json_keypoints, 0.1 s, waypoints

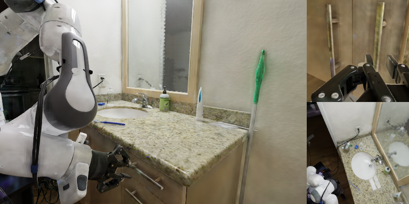R 118 -596 -64, 79 -32 -52, 48 -20 86, 30. Camera -271 -842 240, 91 39 -16, 40 -92 2
{"arm": {"points": [23.0, -557.2, -1.7, 106.3, -591.2, -85.0, 130.1, -601.1, -42.2]}}

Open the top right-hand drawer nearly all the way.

{"arm": {"points": [45.5, -565.7, -13.9, 128.2, -599.6, -97.8, 152.4, -609.7, -54.8]}}
